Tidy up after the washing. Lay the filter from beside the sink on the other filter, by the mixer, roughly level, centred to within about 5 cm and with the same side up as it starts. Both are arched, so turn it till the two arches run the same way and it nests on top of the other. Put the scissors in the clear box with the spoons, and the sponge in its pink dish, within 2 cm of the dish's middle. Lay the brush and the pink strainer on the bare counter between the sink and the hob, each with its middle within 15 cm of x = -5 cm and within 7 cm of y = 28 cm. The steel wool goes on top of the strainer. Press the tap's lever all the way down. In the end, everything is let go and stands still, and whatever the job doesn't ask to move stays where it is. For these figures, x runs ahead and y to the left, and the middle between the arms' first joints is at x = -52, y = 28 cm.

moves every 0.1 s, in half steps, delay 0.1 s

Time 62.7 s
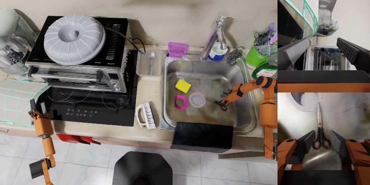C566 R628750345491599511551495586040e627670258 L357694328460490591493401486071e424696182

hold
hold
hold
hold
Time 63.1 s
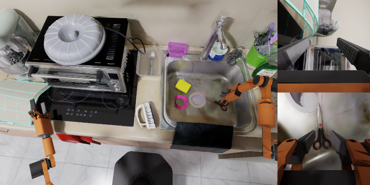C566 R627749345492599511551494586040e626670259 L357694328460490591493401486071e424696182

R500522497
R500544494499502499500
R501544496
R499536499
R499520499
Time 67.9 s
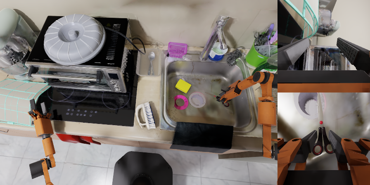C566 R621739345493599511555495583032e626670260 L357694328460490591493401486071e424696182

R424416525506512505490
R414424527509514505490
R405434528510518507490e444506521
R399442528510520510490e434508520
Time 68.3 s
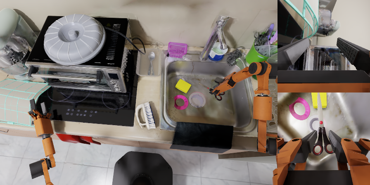C566 R604721351490598518564493576032e619668265 L357694328460490591493401486071e424696182

R395444530510522510490
R398448527512522508490
R396448529512520508490
R393448529512520508490
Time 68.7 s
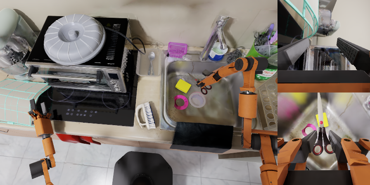C566 R582710357488596527577492563032e606669269 L357694328460490591493401486071e424696182

R396450531512522508490
R395456536512522508490
R392462541513522510490e408490513
R391468543512522511490e403486510
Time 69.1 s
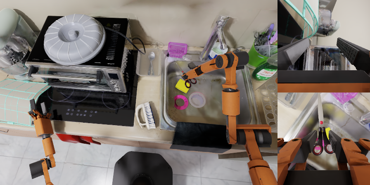C566 R559700364488592538588492547032e590666273 L357694328460490591493401486071e424696182

R394476548510522510490
R393484553512522508490
R394490557512522508490
R396492561512522508490
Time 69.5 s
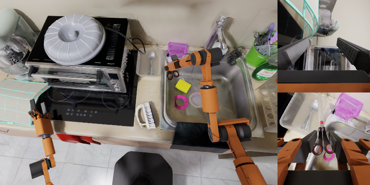C566 R537695376489587548596496529032e572662276 L357694328460490591493401486071e424696182

R399498561512520508490
R400502560512520508490
R425524548507512504490
R445540538504504501490
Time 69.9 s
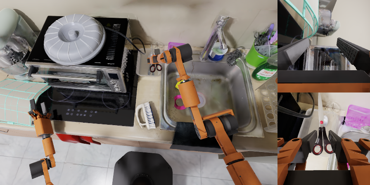C566 R516697388492583556599500514032e557652278 L357694328460490591493401486071e424696182

R472522521
R489504500
hold
hold
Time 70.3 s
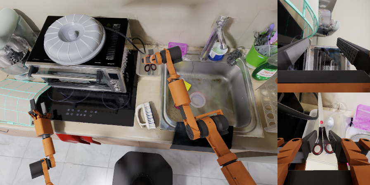C566 R510701392493582557599500512032e549647276 L357694328460490591493401486071e424696182

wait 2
R507518501499508499490
R514534500500514497490
R510532498500510497490
R501530499
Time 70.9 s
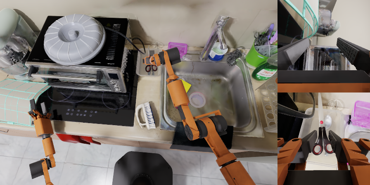C566 R513705392497582557600500506032e548647276 L357694328460490591493401486071e424696182

R501526501
R501526501
R500514500
hold
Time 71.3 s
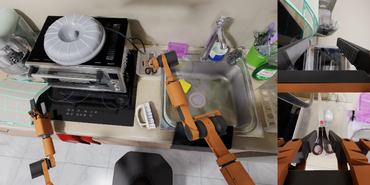C566 R512711392498582557600499505032e548647276 L357694328460490591493401486071e424696182

hold
hold
hold
R500500500500500500517
R500500500500500500517
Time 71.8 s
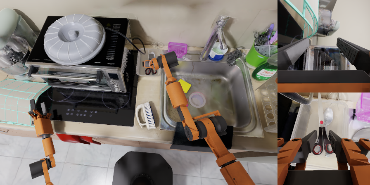C566 R512711391498582557600499505032e548647276 L357694328460490591493401486071e424696182

R500500500500500500514
hold
hold
hold
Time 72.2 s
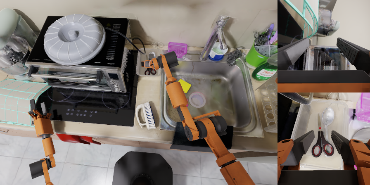C566 R512711391498582557600499505046e548647276 L357694328460490591493401486071e424696182

hold
hold
R507472484500500500526
R513444468500500500526
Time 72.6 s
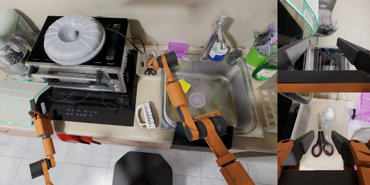C566 R513710391498582557600499505049e548649275 L357694328460490591493401486071e424696182

R544464456499488499518
R578478452499474499505
R598508452497468497500
R608520459497466497500e601570486
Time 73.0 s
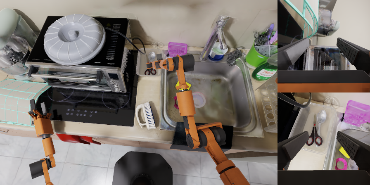C566 R524701383491582557598497519070e554662269 L357694328460490591493401486071e424696182

R611524461497466497500e613556491
R611528461497464494500
R608534464498464496500
R605546464497466497500
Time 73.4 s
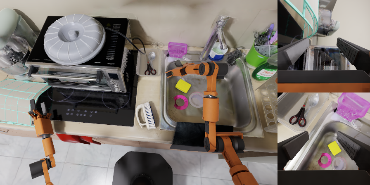C566 R547706375479584551588494547070e574674266 L357694328460490591493401486071e424696182

R598556469497466497500
R593564472497466497500
R588576473496470496500
R581580478498470496500
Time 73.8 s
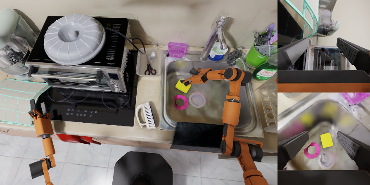C566 R567719368468585542572493569070e592678263 L357694328460490591493401486071e424696182

R566584485497474497500
R554586493497480497500
R523578505499488499500
R496564519
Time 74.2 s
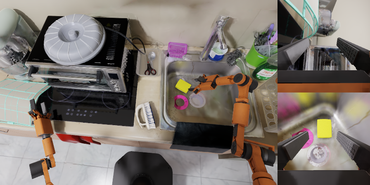C566 R580737366463586534558493581070e601678261 L357694328460490591493401486071e424696182

R493536513
R497506503
hold
hold
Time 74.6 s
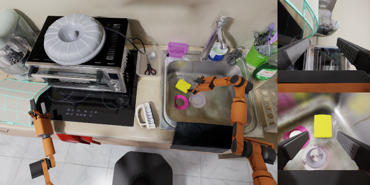C566 R580744368463587534558493581070e601676263 L357694328460490591493401486071e424696182

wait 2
R490516510
R481534518
R477538519
R477536522
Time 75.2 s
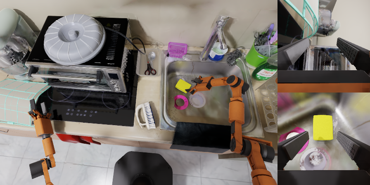C566 R577748370463586534558493581070e599675265 L357694328460490591493401486071e424696182

R488518513
R497502503
hold
hold
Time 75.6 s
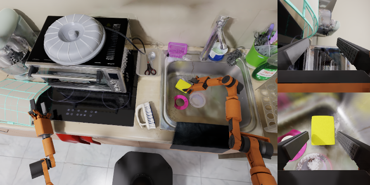C566 R574752372463586534558493581070e598673267 L357694328460490591493401486071e424696182

hold
R497506503
R495512506
R496514507
R496512507
R493514507
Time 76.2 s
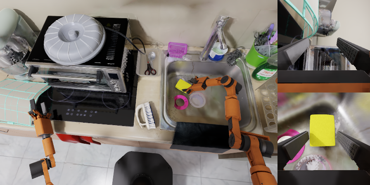C566 R574754373463587534558493581070e597671269 L357694328460490591493401486071e424696182

R492516509
R493516507
R493516507
R495510506
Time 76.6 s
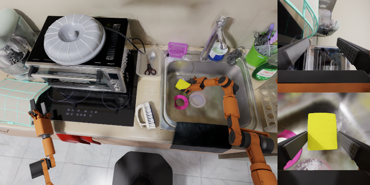C566 R573758375463587534558493581070e596668271 L357694328460490591493401486071e424696182

hold
hold
hold
hold
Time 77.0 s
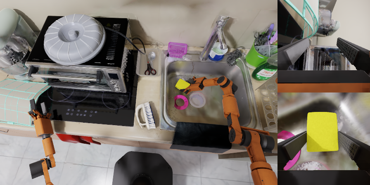C566 R572759375463587534558493581070e596667272 L357694328460490591493401486071e424696182

R499498499500500500481
R500496500500500500481
R501496499500500500486
R500494500500500500492
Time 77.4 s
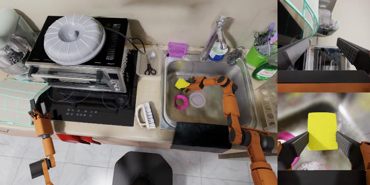C566 R572758376463586534558492581061e596667272 L357694328460490591493401486071e424696182

R500496500500500500491
R500498500500500500491
hold
hold
